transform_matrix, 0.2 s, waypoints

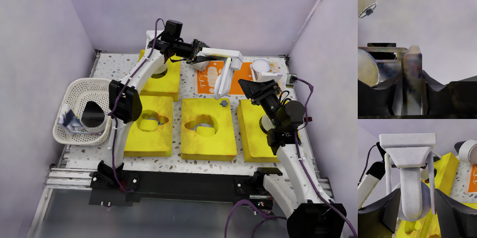R 306 -197 308, 89 43 16, 38 -51 -77, 53. L 434 -88 310, -5 -97 -24, 80 -18 58, 24. Camera -165 18 893, 47 3 -88, 4 -100 -1
right matrix: 0.251 0.381 0.890 0.306 -0.746 -0.510 0.428 -0.197 0.617 -0.772 0.157 0.308; gripper: 0.053
left matrix: 0.602 0.797 -0.049 0.434 0.161 -0.181 -0.970 -0.088 -0.782 0.576 -0.237 0.310; gripper: 0.024

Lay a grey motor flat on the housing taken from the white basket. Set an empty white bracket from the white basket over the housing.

right matrix: 0.226 0.426 0.876 0.306 -0.766 -0.478 0.430 -0.194 0.602 -0.768 0.219 0.319; gripper: 0.054
left matrix: 0.593 0.801 -0.086 0.428 0.125 -0.197 -0.972 -0.091 -0.796 0.566 -0.217 0.310; gripper: 0.000
